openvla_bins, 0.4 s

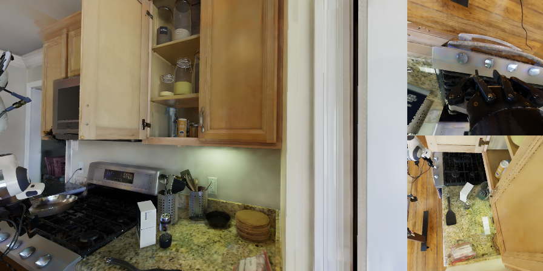R -728 405 674, 1 96 27, -98 -4 18, 48. Camera 519, 2 -100 1

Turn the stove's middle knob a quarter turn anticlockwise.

51 145 147 150 149 121 142
